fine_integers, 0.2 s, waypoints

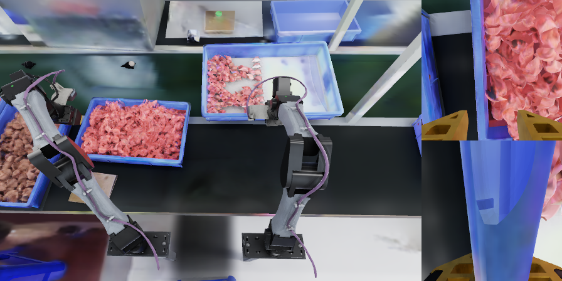R 474 -249 93, 45 -1 -89, 89 2 45, 15. L 398 498 165, 29 -4 -96, -9 -100 2, 35. Camera -84 -27 894, 48 2 -88, 2 -100 -1
47423,-24856,9313,19404,19695,4488,1514,39821,49751,16538,30765,-1273,4540,3523

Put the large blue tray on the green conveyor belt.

51189,-24880,10798,18998,19430,5581,24,39819,49742,16546,30754,-1276,4555,3628
